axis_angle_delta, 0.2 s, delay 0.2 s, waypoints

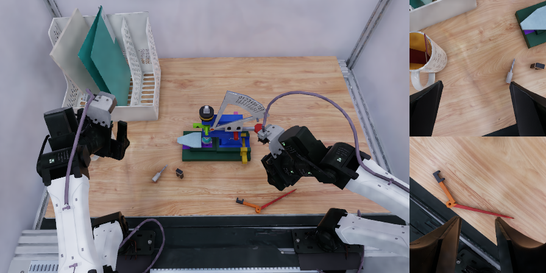R 150 -149 150, 41 38 -83, 67 -74 -1, 39. L 229 302 240, 78 -26 -57, -34 -94 -4, 76. Camera -200 51 920, 53 0 -85, -1 -100 -1

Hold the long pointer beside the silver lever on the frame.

right position: -2.6 -1.0 -2.6; rotation: 0.14 0.61 -0.78 44.8; gripper: 4.0
left position: 0.1 0.0 0.0; rotation: -0.11 0.71 -0.70 0.4; gripper: 7.6
